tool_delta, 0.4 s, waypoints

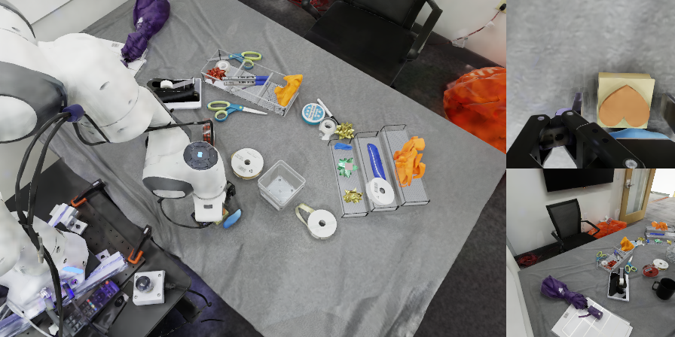R -107 970 346, 0 100 -1, 69 0 73, 77. Camera 985, 0 89 45, 100 0 0

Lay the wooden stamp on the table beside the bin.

R501500498499500499460
